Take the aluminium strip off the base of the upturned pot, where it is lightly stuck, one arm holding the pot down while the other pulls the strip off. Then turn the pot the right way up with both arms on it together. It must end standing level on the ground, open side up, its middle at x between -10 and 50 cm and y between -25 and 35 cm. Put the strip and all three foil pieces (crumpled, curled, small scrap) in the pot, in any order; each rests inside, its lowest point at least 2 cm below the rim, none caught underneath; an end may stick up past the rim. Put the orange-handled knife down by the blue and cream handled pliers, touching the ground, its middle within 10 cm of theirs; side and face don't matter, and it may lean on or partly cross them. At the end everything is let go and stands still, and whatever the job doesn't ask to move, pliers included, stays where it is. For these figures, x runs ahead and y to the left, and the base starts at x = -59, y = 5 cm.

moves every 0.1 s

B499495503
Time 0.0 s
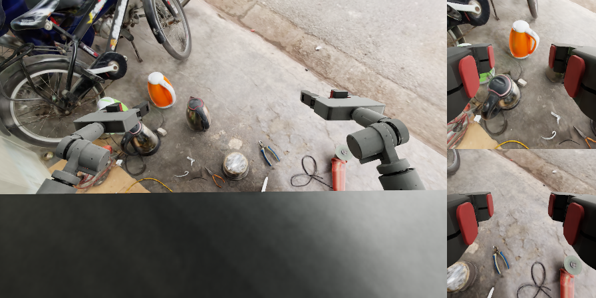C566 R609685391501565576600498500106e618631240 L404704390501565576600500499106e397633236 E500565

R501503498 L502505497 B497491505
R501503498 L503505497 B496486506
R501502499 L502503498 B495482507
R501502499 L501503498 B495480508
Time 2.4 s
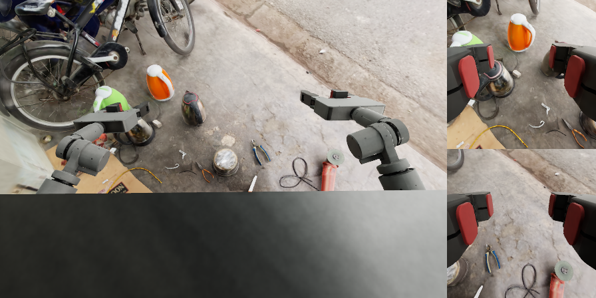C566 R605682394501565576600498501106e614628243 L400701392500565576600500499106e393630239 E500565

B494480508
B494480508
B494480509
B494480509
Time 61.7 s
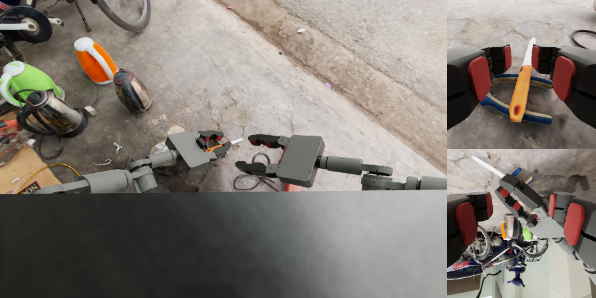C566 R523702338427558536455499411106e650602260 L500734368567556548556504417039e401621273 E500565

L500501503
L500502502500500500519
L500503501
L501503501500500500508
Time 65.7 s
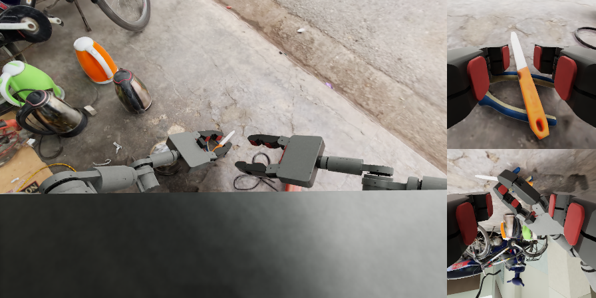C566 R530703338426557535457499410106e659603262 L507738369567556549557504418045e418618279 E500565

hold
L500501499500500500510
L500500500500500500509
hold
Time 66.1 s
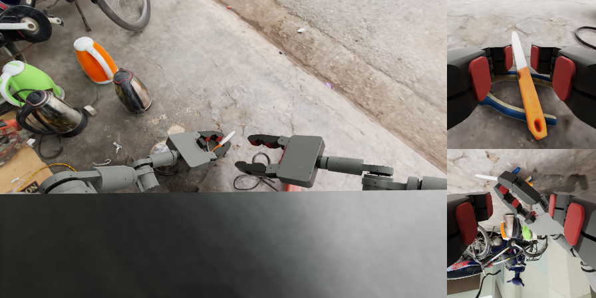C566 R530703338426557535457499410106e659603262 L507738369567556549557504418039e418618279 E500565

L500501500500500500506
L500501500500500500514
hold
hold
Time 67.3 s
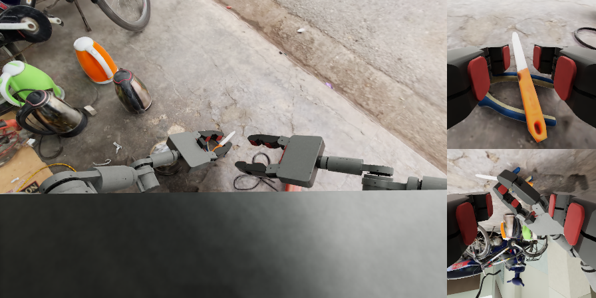C566 R530703338426557535457499410106e659603262 L507737369567556549557504418044e418618279 E500565

hold
L500501499500500500511
L500501500500500500507
hold
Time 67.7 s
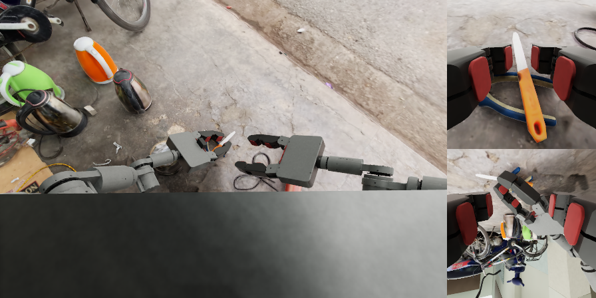C566 R530703338426557535457499410106e659603262 L507737369567556549557504418039e418618279 E500565

L500500500500500500506
L500500500500500500517
hold
hold
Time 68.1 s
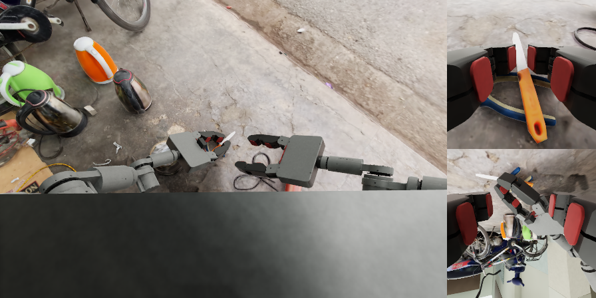C566 R530703338426557535457499410106e659603262 L507737369567556549557504418041e418618279 E500565

L500500500500500500519
hold
hold
L500500500500500500519
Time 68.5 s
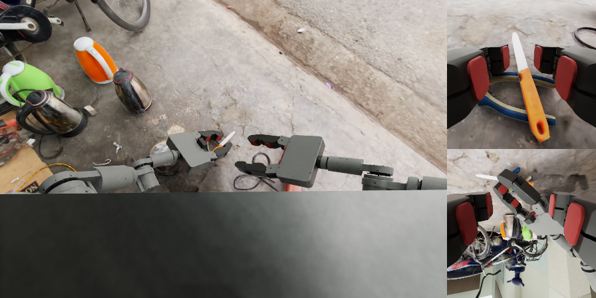C566 R530703338426557535457499410106e659603262 L507737369567556549557504418051e418618279 E500565

hold
hold
L501500500500500500517
hold
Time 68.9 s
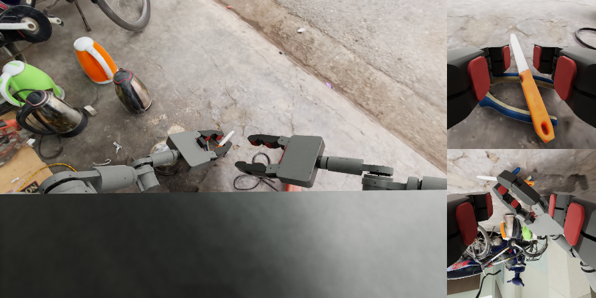C566 R530703338426557535457499410106e659603262 L507737369567556549557504418042e417618278 E500565

hold
L500501500500500500513
hold
hold
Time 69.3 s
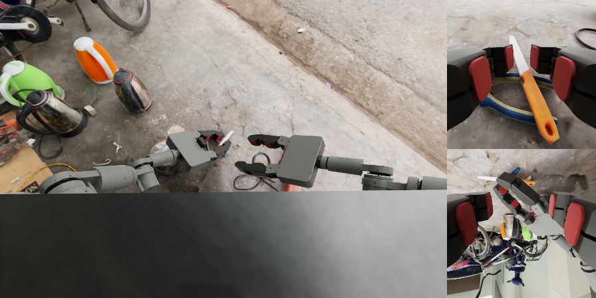C566 R530703338426557535457499410106e659603262 L507737370567556549557504418038e417618278 E500565

L500500500500500500509
L500500500500500500510
hold
L500501500500500500505
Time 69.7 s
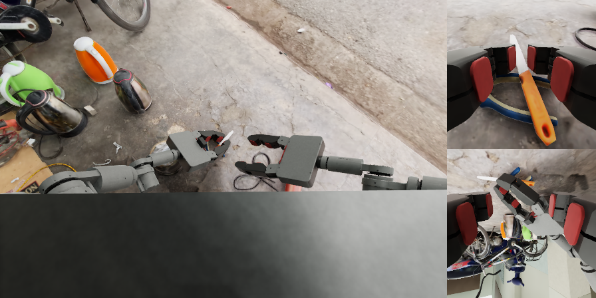C566 R530703338426557535457499410106e659603262 L507737370567556549557504418041e417618278 E500565

L500500499500500500519
hold
hold
L500501500500500500516
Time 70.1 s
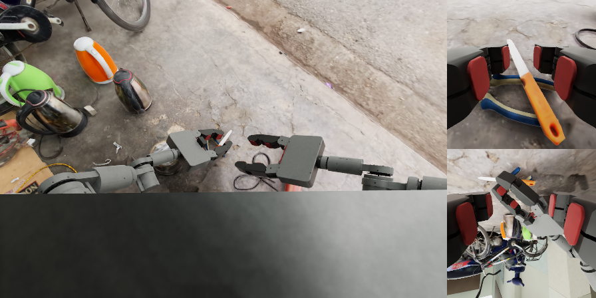C566 R530703338426557535457499410106e659603262 L507737370567556549557505418051e417618278 E500565

Le502499501
hold
L501499500500500500513
hold
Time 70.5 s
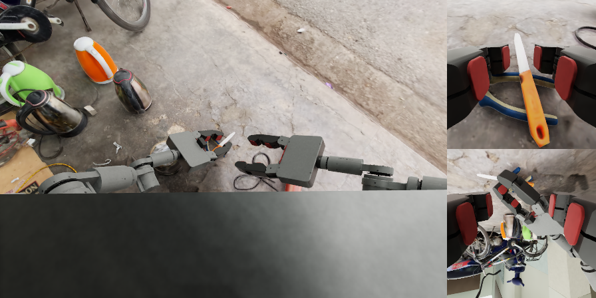C566 R530703338426557535457499410106e659603262 L507737370566556549557505418043e417618278 E500565

hold
L500501500500500500512e503499502
L500501500500500500507e504498503
hold
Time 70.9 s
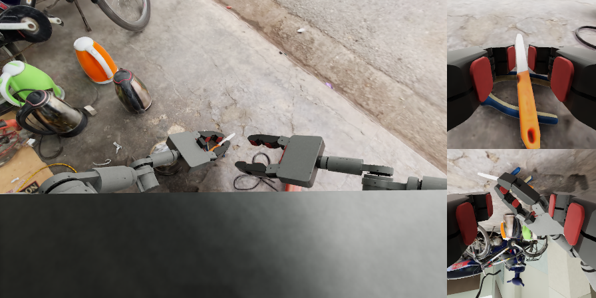C566 R530703338426557535457499410106e659603262 L507737369566557549557504418042e417618278 E500565

L500500500500500499513
hold
hold
L500501500500500500512
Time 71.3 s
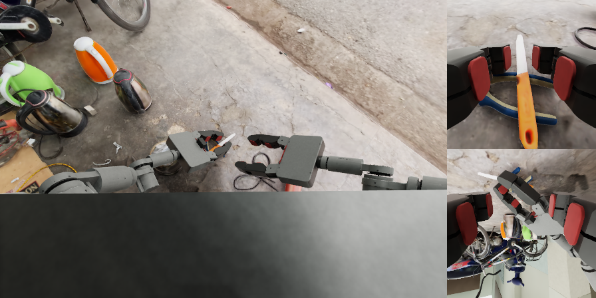C566 R530703338426557535457499410106e659603262 L507737369567556549557504418050e417618278 E500565

L500501500500500500505
hold
L500500500500500500509e497503498
L500500500500500500512e497503498
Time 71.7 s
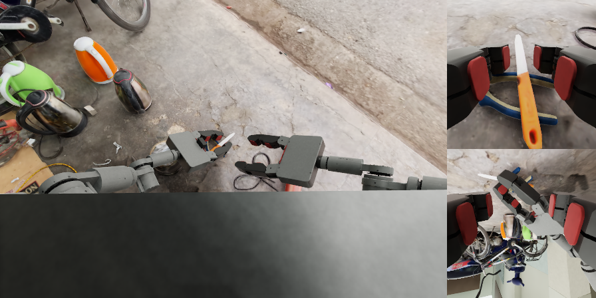C566 R530703338426557535457499410106e659603262 L507737369566557549557504418052e417618278 E500565

hold
L500501500500500500507
L500500500500500500513
hold
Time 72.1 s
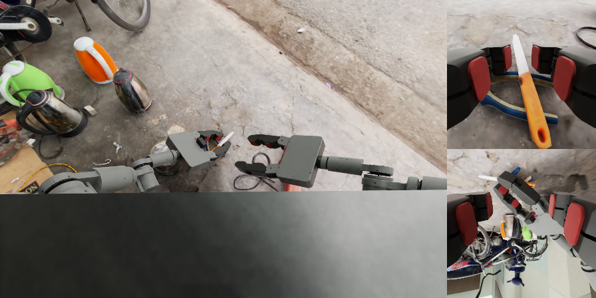C566 R530703338426557535457499410106e659603262 L506738369566557549557504418045e417618278 E500565

L500500500500500500507
L500501500500500500518
hold
L500500500500500500505
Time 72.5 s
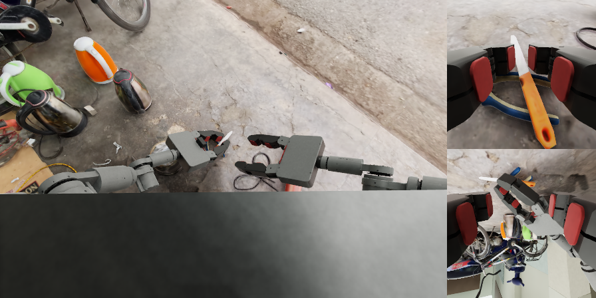C566 R530703338426557535457499410106e659603262 L506737370566557549557504418043e417618278 E500565

L500500500500500500517
hold
hold
L500501500500500500518
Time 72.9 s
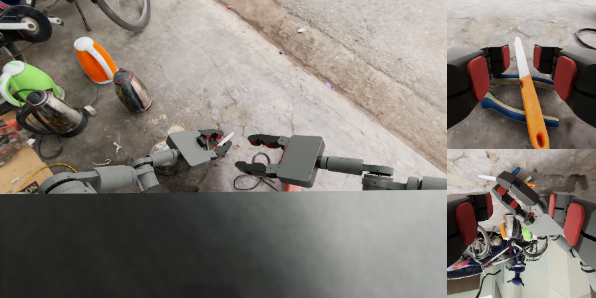C566 R530703338426557535457499410106e659603262 L507737370567556549557505418050e417618278 E500565

hold
L500500501500500500505
L500500500500500500518
hold
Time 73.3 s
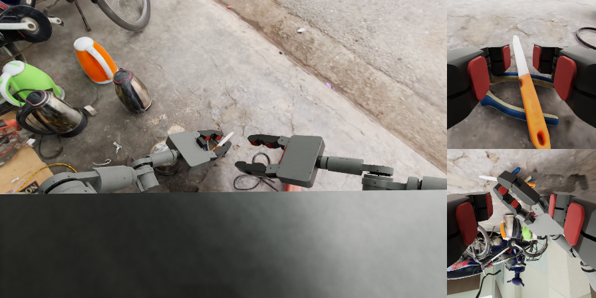C566 R530703338426557535457499410106e659603262 L507737370566556549557504418039e417618278 E500565

hold
L500501500500500500515
hold
hold
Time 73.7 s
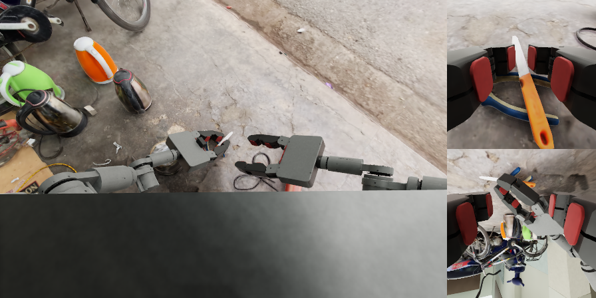C566 R530703338426557535457499410106e659603262 L506737370566556549557504418041e417618278 E500565

L500500500501500500513
hold
hold
L500500500500500500511
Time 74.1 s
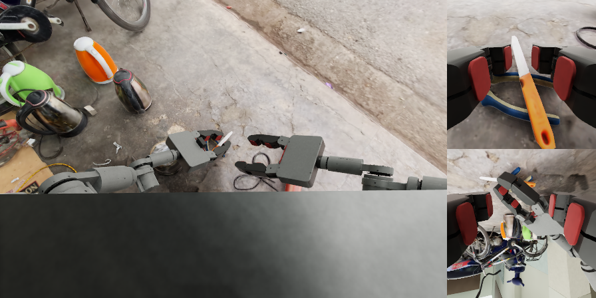C566 R530703338426557535457499410106e659603262 L506737370566556549557505418048e417618278 E500565

L500500500500500500509
hold
L500500500500500500506
L500501500500500500513
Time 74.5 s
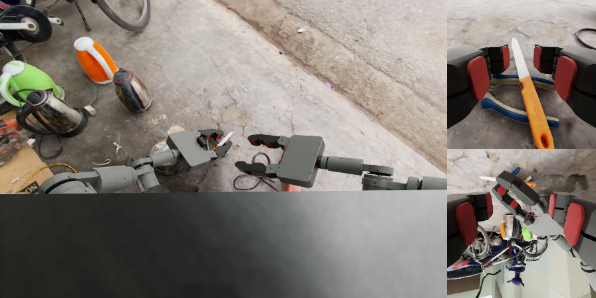C566 R530703338426557535457499410106e659603262 L507736370567556550557505418048e417618278 E500565

hold
L501500500500500500508
L500500500500500500515
hold
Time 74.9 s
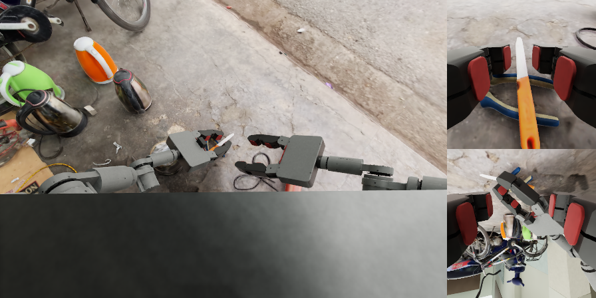C566 R530703338426557535457499410106e659603262 L507737370566556549557505418038e417618278 E500565

hold
L500501500500500500519
hold
L500500501500500500507
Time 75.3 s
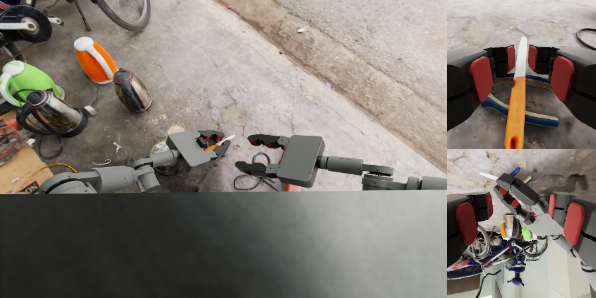C566 R530703338426557535457499410106e659603262 L506737370566556550557504418043e417618278 E500565

L501501501500500500472
L503502502500500500460
L503502502500500500490
L502502502
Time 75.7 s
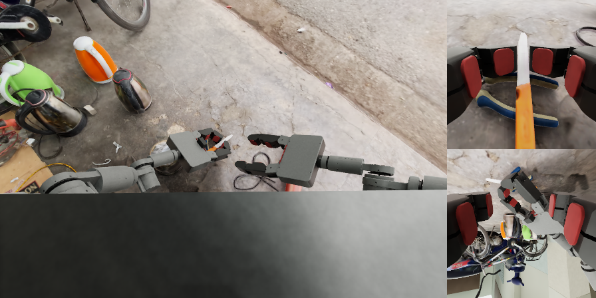C566 R530702338426557535457499410106e659603262 L507737370566556549558504418002e418618278 E500565

L503501502
L503501503
L503501503
L502501502
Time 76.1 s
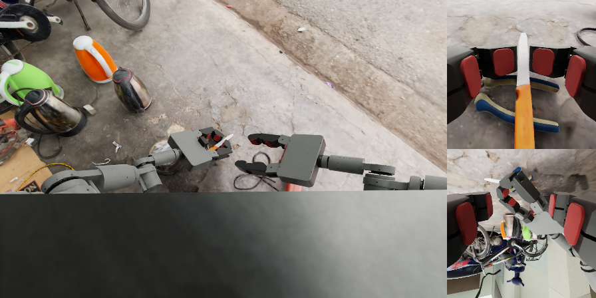C566 R530701338426557535457499410106e659602262 L508737370566556549557504418002e419617279 E500565

L502501503
L503500503
L503500503
L503501503
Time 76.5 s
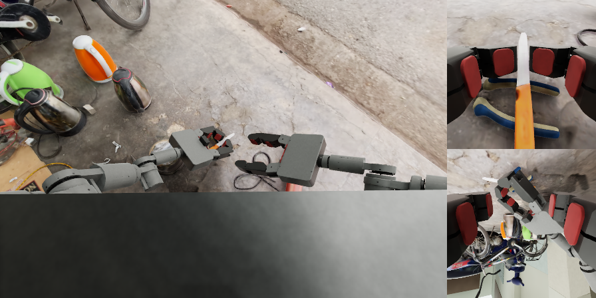C566 R525700338426557535456499410106e654602261 L505736371566556549557504418002e415617280 E500565

L501502502
hold
hold
hold
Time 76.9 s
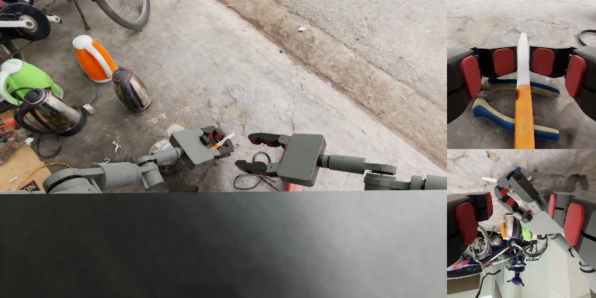C566 R525700338426557535456499410106e655602261 L506736371566557549557504418002e415617280 E500565

hold
hold
hold
hold
L498496498
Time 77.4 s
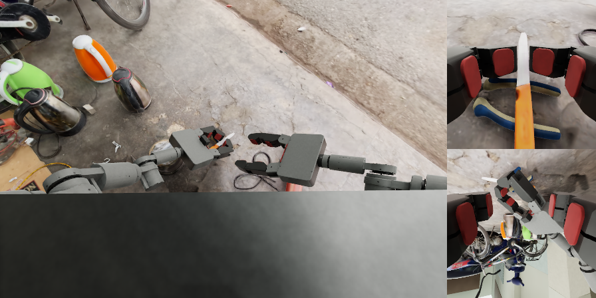C566 R525700338426557536456499410106e655602261 L506736371566557549557504418002e414617280 E500565

L495491497
L494492495
L492496494e459526470
Re503502503 L493498495e455531468
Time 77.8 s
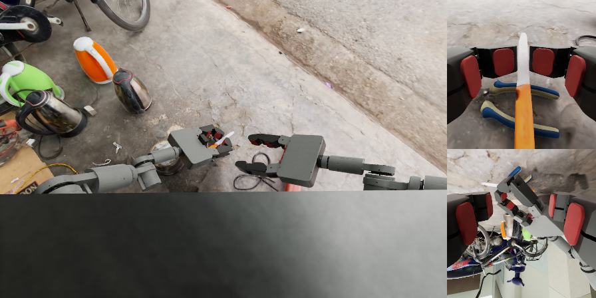C566 R530701338426557535457499410106e659602262 L509733372567555550557505418002e413620276 E500565

R501505501 L487502491e468519478
R502503500 L489502493
L494501495
L496500497
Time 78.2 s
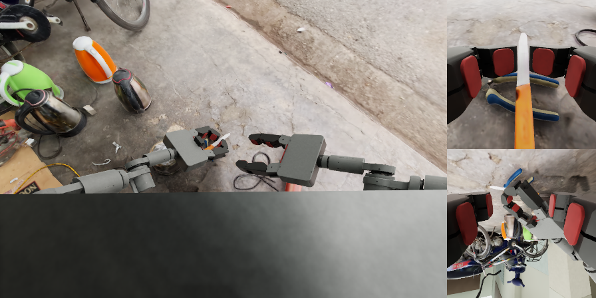C566 R531702339426558535457500410106e659602262 L504733370566556550557505418002e405624270 E500565

L496501497
L496501497
L496501497
L496501497
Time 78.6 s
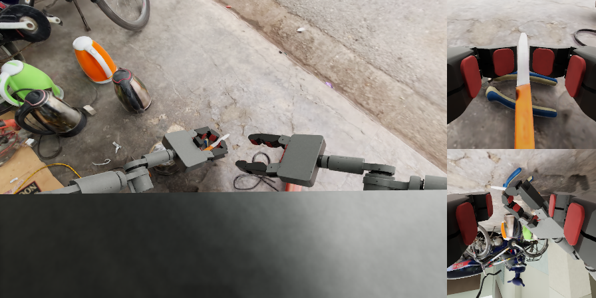C566 R530701338426558535457499410106e659602262 L503733369566556550557505418002e403624269 E500565

L497501497
L497501497
L497501498
L497501498
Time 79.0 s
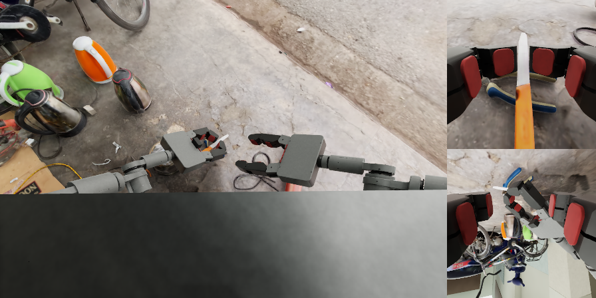C566 R530701338426558535457499410106e659602262 L502733368566556550557505418002e401625268 E500565

L497501498
L497501497
L497501497
L497501498
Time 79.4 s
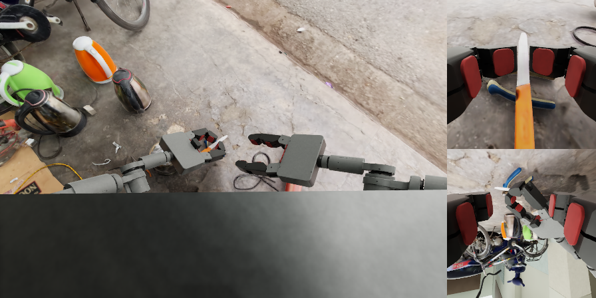C566 R530701338426558535457499410106e659602262 L501733367566556550557505418002e400625267 E500565

L497501498
L498500498
hold
hold
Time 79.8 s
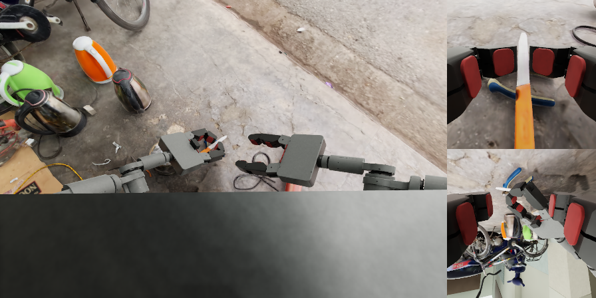C566 R530701338426558535457499410106e659602262 L500733366566556550557505418002e399625266 E500565

hold
hold
L500500500500500500540
L500500500500500500540
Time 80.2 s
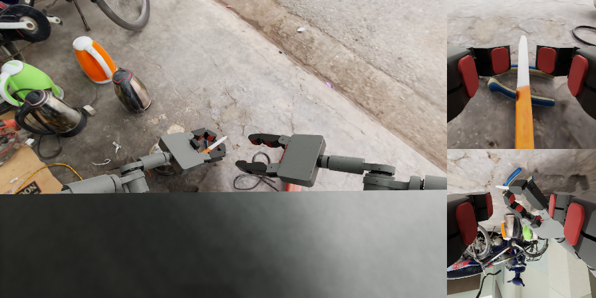C566 R530701338426558535457499410106e659602262 L500733366566556550557505418028e398625266 E500565

R498501501 L500497500500500500540
R497501501 L500495500500500500540
R495502503 L499492500500500501540
R493502504 L499488500500500501533
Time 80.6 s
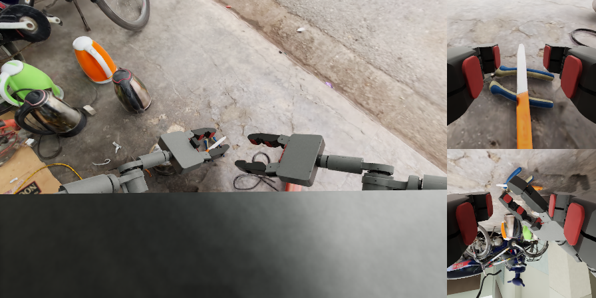C566 R530702339426558535457499410106e659602263 L500730366566556550557506418088e396626265 E500565

R494501503 L499491500500500500524
R495501502 L498492498500500500508
R496502502 L497488497
R496502502 L496488497
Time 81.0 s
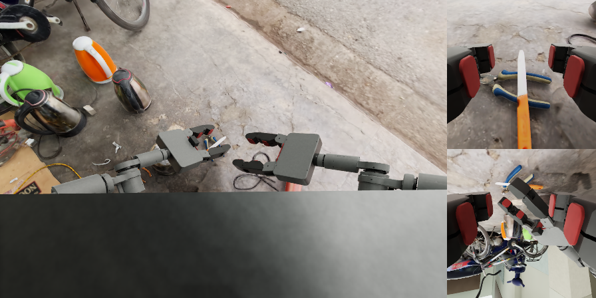C566 R527702340426557535457499410106e657604264 L499725366566556550557506418106e390625264 E500565

R496501503 L497487498
R495501503 L496487498
R495501502 L496487497
R496501502 L496488497
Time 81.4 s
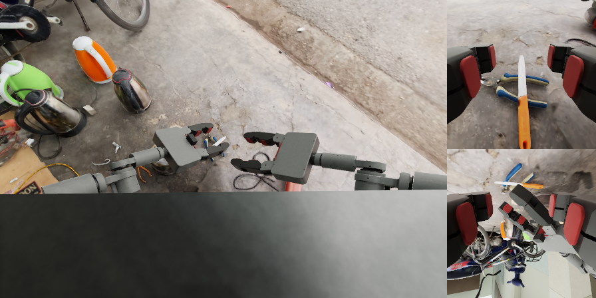C566 R525702341426557535457500410106e655604265 L498719365566556550557506418106e385624263 E500565

R496501502 L496489497
R495501503 L494490496501500499500
R494502503 L492492493501500498500
R494502503 L492492492501500497500
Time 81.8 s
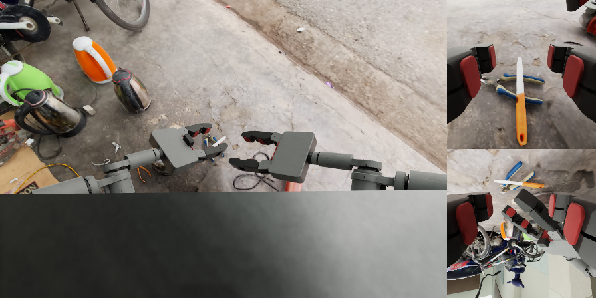C566 R523703342426557535457500410106e654605266 L496715362567554550557505418106e380624260 E500565

R494502503 L492492492502501497500
R493502504 L492491492502501497500
R493502504 L491492492502500497500
R494502503 L492491492502500497500
